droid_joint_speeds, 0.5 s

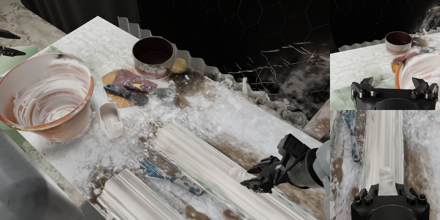R joints 56 21 -110 94 36 -6 -61, 435 -307 77, 0 37 -93, 100 5 2, 41. L joints 134 -49 -111 -122 -51 35 50, 286 452 239, 74 -31 -60, -36 -93 3, 89. Camera 102 -282 755, 44 36 -82, 63 -77 0

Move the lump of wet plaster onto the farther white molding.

[0.11, -0.12, -0.13, -0.05, -0.09, 0.13, -0.10, 0.56, 0.00, 0.00, 0.00, 0.00, 0.00, 0.00, 0.00, 0.00]
